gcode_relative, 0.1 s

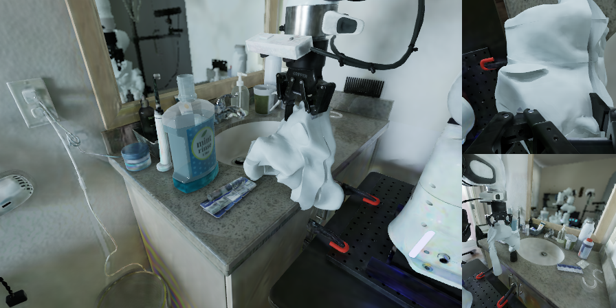R 290 79 168, 0 0 -100, 96 -29 0, 56. Camera 52 532 371, 61 -62 -50, -72 -69 -3

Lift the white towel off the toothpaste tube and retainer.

G91 G1 X0.4 Y-0.3 Z2.2 A-0.1 B0.1 C0.0 S16.1
